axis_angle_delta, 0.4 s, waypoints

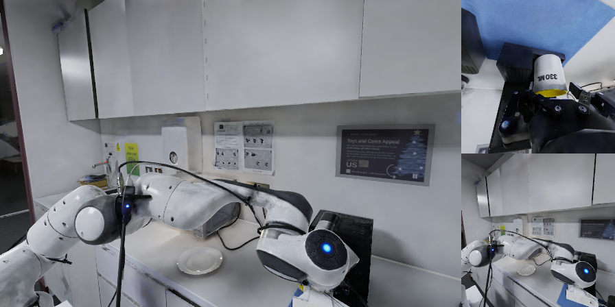R 516 -630 102, 65 19 -73, -26 96 1, 88. Camera -96 -779 574, 80 59 -13, 59 -80 -2

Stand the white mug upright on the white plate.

position: 1.9 0.1 -0.5; rotation: -0.87 -0.43 -0.25 0.6; gripper: 8.8
